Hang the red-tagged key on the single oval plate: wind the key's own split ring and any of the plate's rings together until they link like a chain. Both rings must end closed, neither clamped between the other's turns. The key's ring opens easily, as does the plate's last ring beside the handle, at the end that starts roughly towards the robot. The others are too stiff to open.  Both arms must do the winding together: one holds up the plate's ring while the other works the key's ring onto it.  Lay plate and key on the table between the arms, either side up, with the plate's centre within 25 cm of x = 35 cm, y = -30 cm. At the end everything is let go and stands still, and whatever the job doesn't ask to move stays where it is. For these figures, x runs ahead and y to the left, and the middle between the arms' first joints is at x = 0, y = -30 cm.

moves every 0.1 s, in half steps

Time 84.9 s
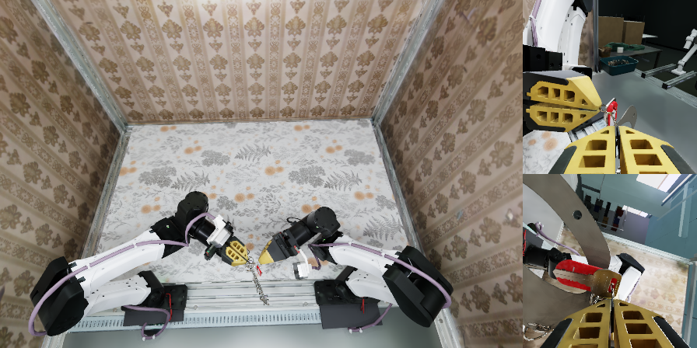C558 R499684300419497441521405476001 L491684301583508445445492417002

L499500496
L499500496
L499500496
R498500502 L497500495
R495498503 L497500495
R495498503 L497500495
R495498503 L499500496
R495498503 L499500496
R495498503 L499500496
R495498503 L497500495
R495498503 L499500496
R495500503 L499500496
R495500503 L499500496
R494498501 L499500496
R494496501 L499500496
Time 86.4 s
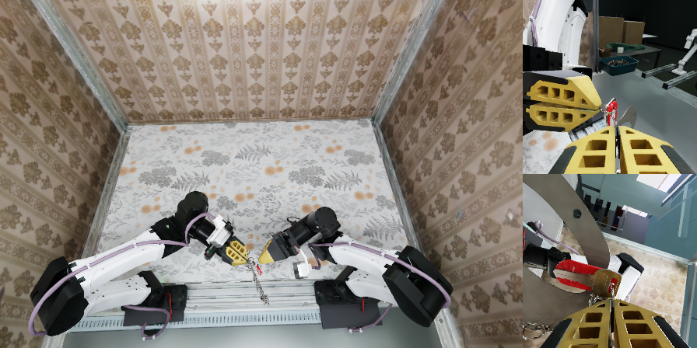C558 R499683300419497441522405476001 L492684301583508445445492417002

R494494501 L499500496
R494494501 L499500496
R494496501 L499500496
R494496501 L499500496
R494496501 L497500495
R494496501 L497500495
R496498501 L497500495
R496498501 L497500495
R492496500 L497500495
R489492502 L497500495
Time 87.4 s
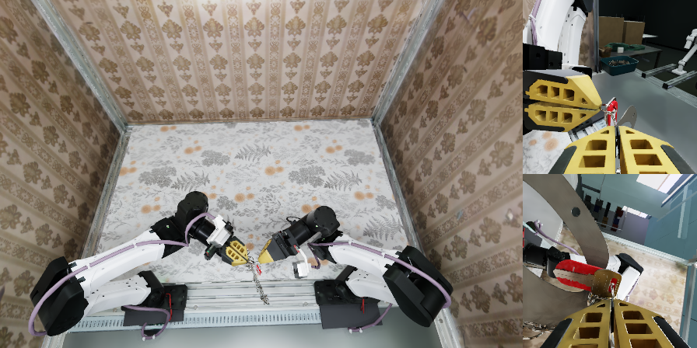C558 R498683301419497441522406475001 L491684301583508445445492417002

R485490501 L499500496
R485490503
R487494503
R491498502
R491498502
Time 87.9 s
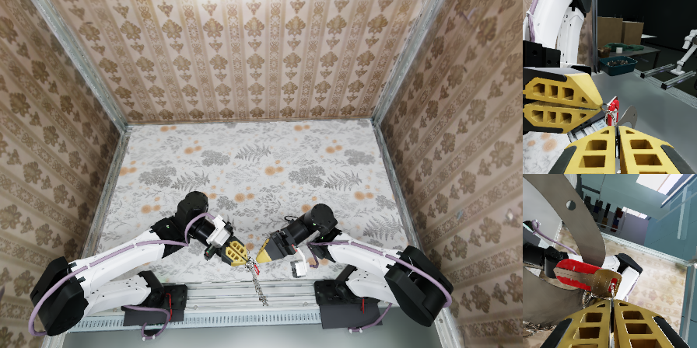C558 R497682301420497440522406475001 L491684301583508444445492417002

R493498503
R494498501
R494498501
R494498501
R494500501
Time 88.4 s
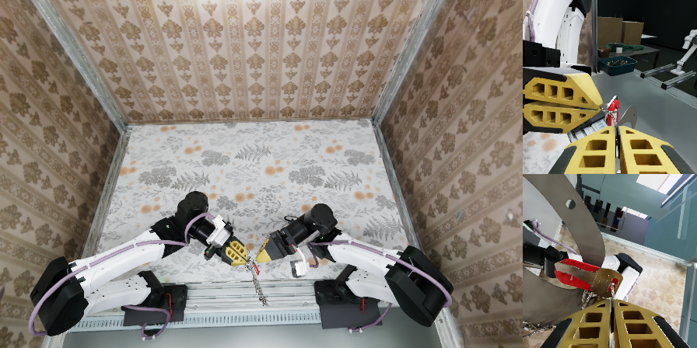C558 R497682301420497441522406475001 L491684301583508444445492417002

R494500501
R494500501
R494500501
R494500499
R497500497
R497500495
R497500493
R498500491
R500500490
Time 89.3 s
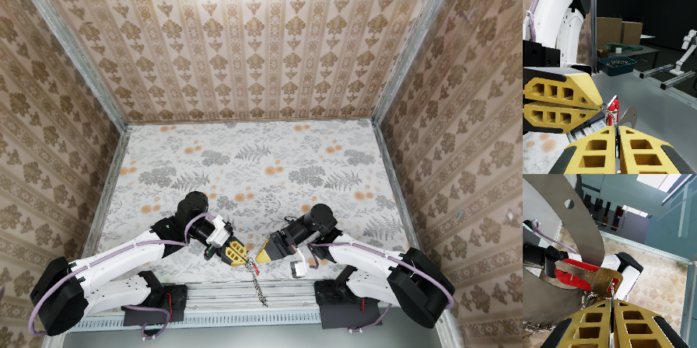C558 R497682300419497441521405476001 L491684300582508444444492417002

R503502488
R503502488
R505500487
R505500487
R505500487
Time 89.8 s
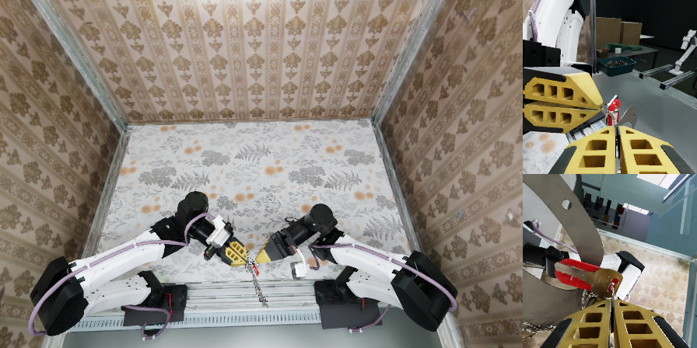C558 R497681300418497442520405477001 L491683300582508443444492418002

R505500487
R505500487
R505502487
R505502487
R505502489
